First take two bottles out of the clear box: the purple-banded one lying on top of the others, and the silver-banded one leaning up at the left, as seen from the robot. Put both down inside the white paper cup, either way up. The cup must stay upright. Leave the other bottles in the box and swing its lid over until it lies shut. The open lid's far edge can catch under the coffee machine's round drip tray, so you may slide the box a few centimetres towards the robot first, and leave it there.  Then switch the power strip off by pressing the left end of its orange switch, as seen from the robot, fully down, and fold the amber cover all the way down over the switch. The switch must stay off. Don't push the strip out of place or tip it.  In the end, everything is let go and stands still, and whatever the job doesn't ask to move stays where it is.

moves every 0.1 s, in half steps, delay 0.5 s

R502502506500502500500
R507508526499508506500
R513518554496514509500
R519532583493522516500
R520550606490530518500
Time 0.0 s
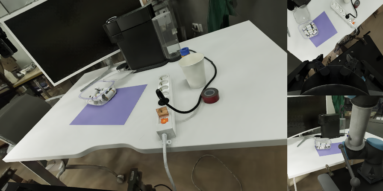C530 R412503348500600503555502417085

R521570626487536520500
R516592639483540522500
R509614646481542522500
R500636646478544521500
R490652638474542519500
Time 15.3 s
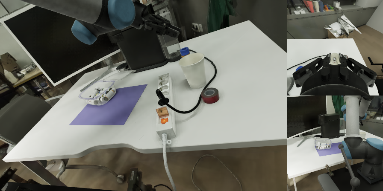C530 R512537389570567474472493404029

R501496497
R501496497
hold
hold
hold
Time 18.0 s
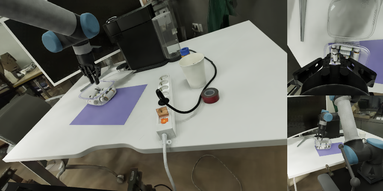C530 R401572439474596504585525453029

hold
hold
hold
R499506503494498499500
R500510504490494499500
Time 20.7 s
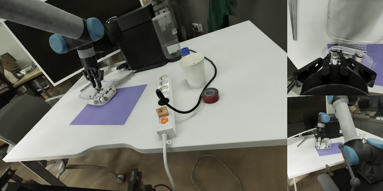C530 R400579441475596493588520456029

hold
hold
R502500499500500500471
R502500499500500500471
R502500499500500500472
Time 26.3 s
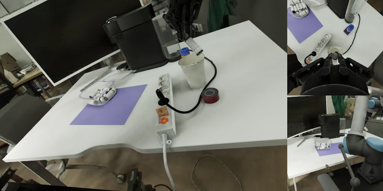C530 R518543384486596524587500550020

R493518511527502523490
R490522511528502525490
R492524510528502525490
R490524511528504525490
R492526510528502525490
R489528509526502526490
R489528509526502526490
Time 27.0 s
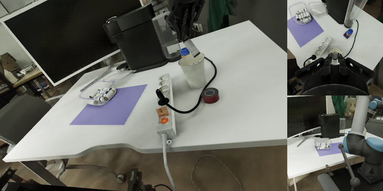C530 R517544386477591536587502549020

R490526511526504526490
R494530506517502515490
R497534502507500507490
R497534499
R497532499
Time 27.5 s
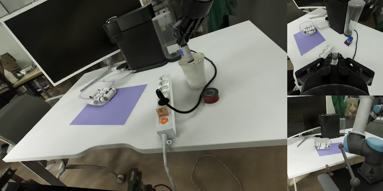C530 R516548388462574555587508549020

R497530499
R497528499
R498524501
R498522501
R498522501
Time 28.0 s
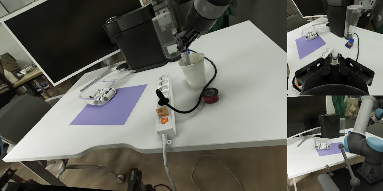C530 R515553390457565562587511549020

R497522499
R497522499
R497520499
R498518501
R498516501
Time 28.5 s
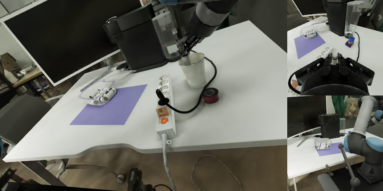C530 R515557390457565562587511549020

R497516499
R497516499
R497516499
R498514501
R498514501
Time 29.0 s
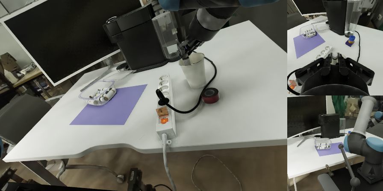C530 R515560390457565562587511549020

R497514499
R497514499
R497514499
R498514501
R498514501
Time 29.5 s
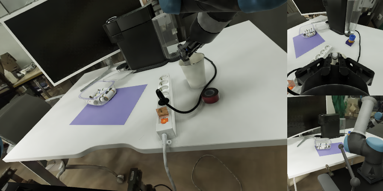C530 R515561390457565562587511549020

R498514501
R497514499
R497512499
R497510499
R498510501
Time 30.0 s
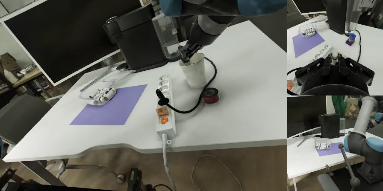C530 R515563389457565562587511549020

R498508501
R498506501
hold
hold
hold
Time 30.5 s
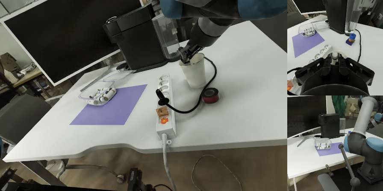C530 R515564389457565562587511549020

hold
R500500500500500500514
R500500500500500500509
R500500500500500500509
hold
R500488500
R500476500
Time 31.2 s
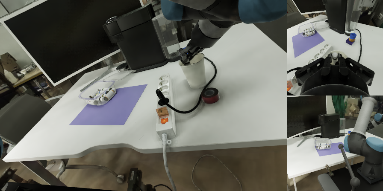C530 R515565390456565562587511549020

R500448500
R502426499
R484398505486510497500
R466384510472518497500
R470418509476514499500
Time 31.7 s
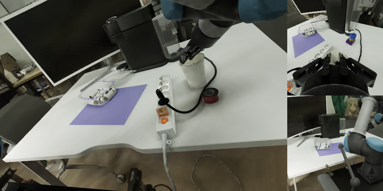C530 R514564389456565562586512549029

R488462503490506499500
R500494500
R500494500
R502494499
R502494499
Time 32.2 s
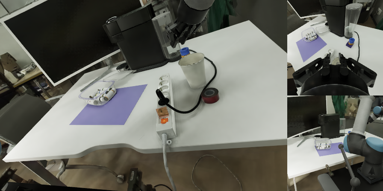C530 R511546391460571558590516542029

R502496499
hold
hold
hold
R498500501
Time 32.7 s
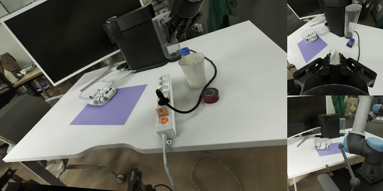C530 R510544391461573557590517540029

R490502506495500503500
R477508517491502508500
R462514526486504511500
R449522535482504513500
R436526541477506517500
R425530545471508518500
R415532549467510519500
R406536550462510519500
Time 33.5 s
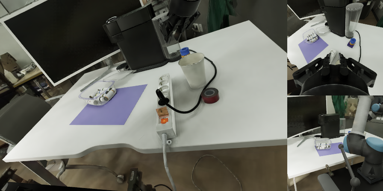C530 R508544392460574554590520539029

R399538550461510520500
R392538549457512518500
R386538548455512514500
R380538545453514511500
R375540538450514508500
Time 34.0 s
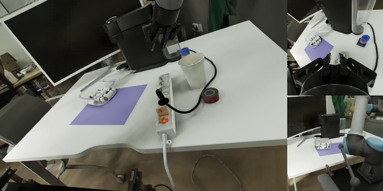C530 R492549402453578541588538527029

R375538534450516503500
R374536530450516499500
R374534525450516496500
R375534520452516492500
R379534515453516489500
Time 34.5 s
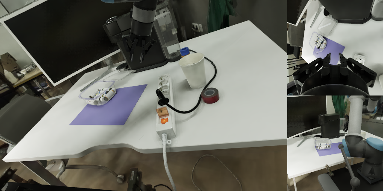C530 R467556413447583518585553502029

R385530509455516486500
R390528506459514483500
R397526501465514482500
R403524500467512481500
R412522496471512480500
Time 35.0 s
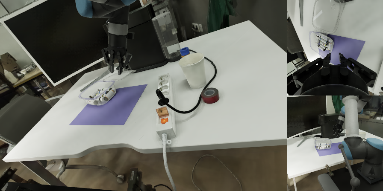C530 R438563419451587492584545471029

R421520495474510481500
R430518494479508482500
R442516494480506484500
R454514494484506486500
R466512495489506490500
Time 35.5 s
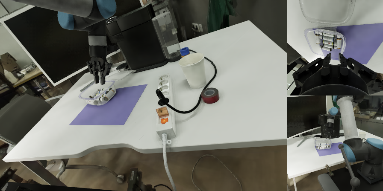C530 R415567420461587471585522451029

R476510496494502494500
R489508498
R496508498
R496508498
R496508498
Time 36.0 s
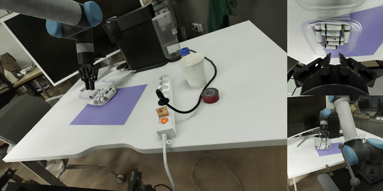C530 R401569419470587460583503444029

R497508499
R499506498
hold
hold
hold
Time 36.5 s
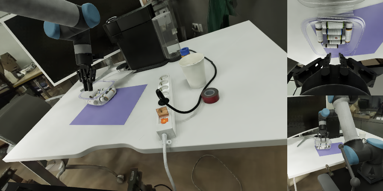C530 R399570419472587459583500444029

hold
R498510497500500500511
R495522492500500500511
R493530488500500500511
R493532488
R496520493
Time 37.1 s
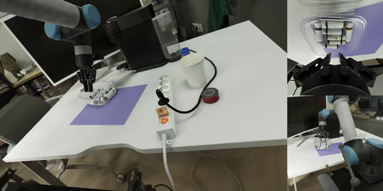C530 R399571419472587459583500444029

R494516490
R490514488
R484512479
R483502477
R483496473
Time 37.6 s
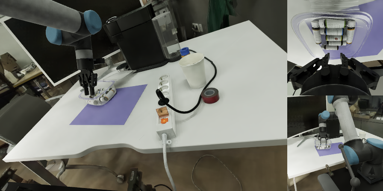C530 R398576417472587459583500444040

R483496473
R481496474
R490482488
R498468501
R504430507
